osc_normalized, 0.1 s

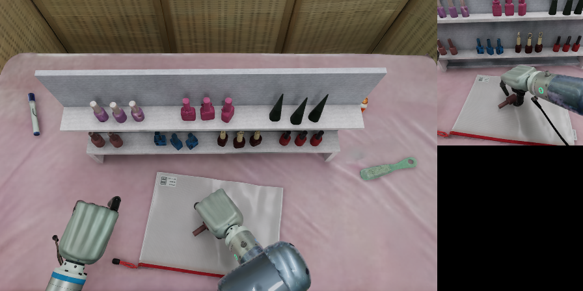R 335 -2 24, -28 41 -87, 82 58 1, 36, tips -29 93 116, -47 127 135, -43 80 86, -55 81 70, -70 83 57. L 334 220 152, 43 -4 -90, 80 -43 41, 27, tips 5 93 118, 22 121 139, 25 80 89, 38 82 73, 54 83 61. Camera 222 -27 857, 36 1 -93, 2 -100 0

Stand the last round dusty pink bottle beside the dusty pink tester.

[-0.004, -0.001, -0.005, -0.003, 0.004, 0.005, 1.00, 0.006, 0.007, -0.012, 0.000, -0.034, -0.007, 0.000, 0.000, 0.000, 0.000, 0.000, 0.000, 0.000, 0.000, 0.000, 0.000, 0.000, 0.000, 0.000, 0.000, 0.000, 0.34, 0.000, 0.000, 0.000, 0.000, 0.000, 0.000, 0.000, 0.000, 0.000, 0.000, 0.000, 0.000, 0.000, 0.000, 0.000]
